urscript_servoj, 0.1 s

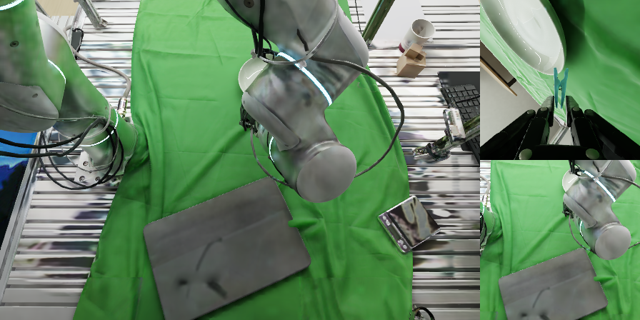R joints 5 -28 -13 114 52 10 -18, 370 127 95, -27 75 -60, -45 -66 -61, 12. Camera 363 -315 726, -1 37 -93, 100 1 -1
servoj([0.0867, -0.4843, -0.2301, 1.9861, 0.9016, 0.1764, -0.3090])
rq_move(222)

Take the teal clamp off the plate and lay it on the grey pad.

servoj([0.0414, -0.4807, -0.2291, 1.9960, 0.9096, 0.1975, -0.4125])
rq_move(255)
